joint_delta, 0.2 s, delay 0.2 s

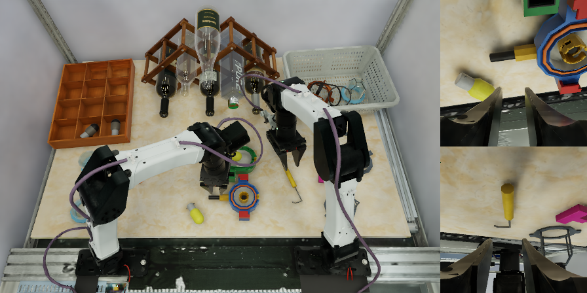R joints 20 119 93 -80 1 -1, 278 -213 67, -28 -9 -96, 33 -94 -1, 32. L joints -54 109 86 -62 -2 -46, 193 9 78, 7 -6 -100, -15 -99 5, 26. Camera -153 -37 957, 48 4 -87, 0 -100 -4

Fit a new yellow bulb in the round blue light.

R500500500501500500501 L553420393487569333511
